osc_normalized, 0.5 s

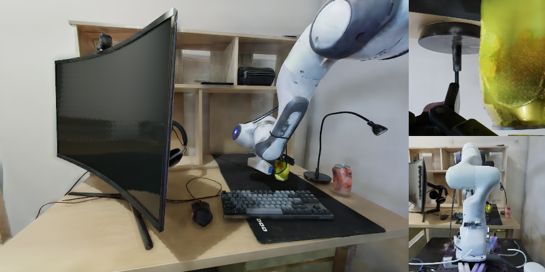R 729 -136 100, 21 -85 -48, 97 24 -1, 88. Camera 20 398 367, 97 -16 -18, -17 -99 1

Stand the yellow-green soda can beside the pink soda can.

[-0.001, 0.004, 0.004, 0.001, 0.010, 0.000, -0.41]
